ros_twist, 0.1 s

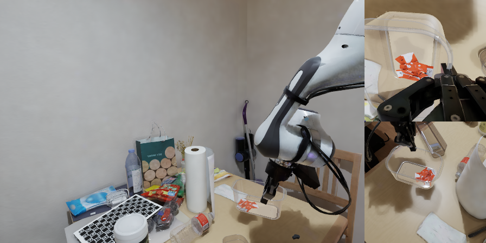R 497 -126 151, 32 3 -95, -42 90 -11, 3. Camera 167 464 543, 80 -59 -15, -60 -80 -5

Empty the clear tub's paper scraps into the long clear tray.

twist: {linear: {x: -0.002, y: -0.004, z: -0.004}, angular: {x: 0.00, y: 0.00, z: 0.00}}
gripper: {position: 0.000}
